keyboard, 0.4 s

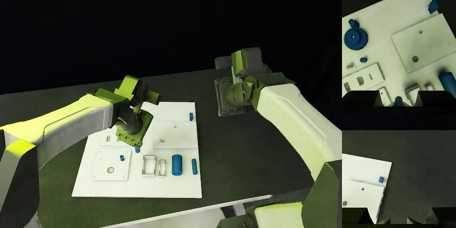R 165 545 471, -13 76 63, 98 1 20, 30. L -102 620 403, 18 91 38, 90 0 -43, 14. Camera 703, 0 76 65, 100 0 0

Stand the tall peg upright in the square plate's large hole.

R> x1 L> a38 s29 k2 q3 j1 x14
